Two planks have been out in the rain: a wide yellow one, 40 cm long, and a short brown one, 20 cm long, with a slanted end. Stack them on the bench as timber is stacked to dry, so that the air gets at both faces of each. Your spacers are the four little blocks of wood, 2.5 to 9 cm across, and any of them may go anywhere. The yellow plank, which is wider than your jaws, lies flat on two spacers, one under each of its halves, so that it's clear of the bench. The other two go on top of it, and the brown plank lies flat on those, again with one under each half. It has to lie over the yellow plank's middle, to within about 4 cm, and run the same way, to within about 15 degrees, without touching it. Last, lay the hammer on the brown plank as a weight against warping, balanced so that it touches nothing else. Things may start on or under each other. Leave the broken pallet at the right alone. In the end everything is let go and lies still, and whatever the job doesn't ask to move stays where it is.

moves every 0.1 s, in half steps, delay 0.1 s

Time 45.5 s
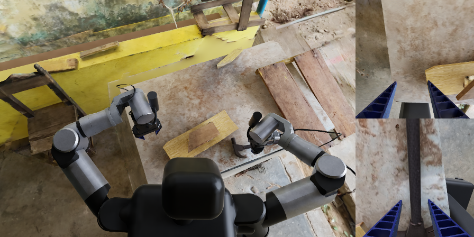C568 R588786325514599503515500401050e614686276 L461755331499600496592502539059e405684304

R500504498500500500460
R498500498498500500464
R500500498498500500480
R500500498500500500480
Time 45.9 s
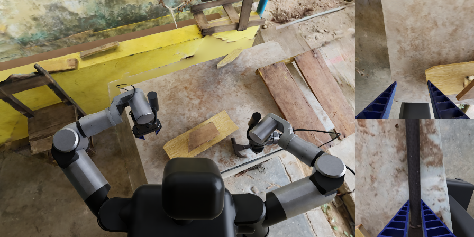C568 R588786325515599503515500401021e614687276 L461755331499600496592502539059e405684304

R500500498500500500479
hold
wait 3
R500488500
R500474500
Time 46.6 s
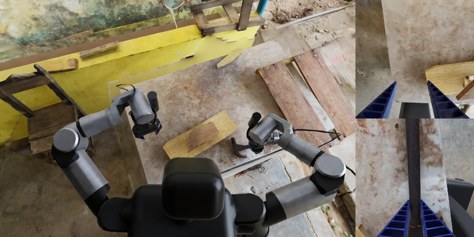C568 R588786324515599501515499401021e614686275 L461755331499600496592502539059e405684304

R493440507
R487412512
R455400521506490501490
R425398527505484503490
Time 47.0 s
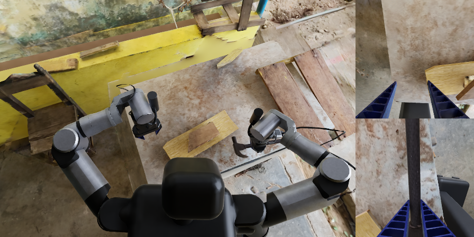C568 R585772324516599501516498401021e612683277 L461755331499600496592502539059e405684304

R387422534505478505490
R372446537505476503490
R363472533504474503490
R365484533504476503490e433530586
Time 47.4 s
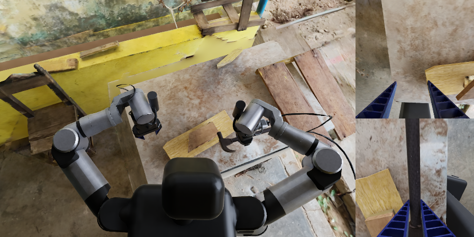C568 R560761330513599504532500405021e604683288 L461755331499600496592502539059e405684304

R366492534503476505490e426532583
R365494533505476507490
R390508530505482503490
R407522526504484503490
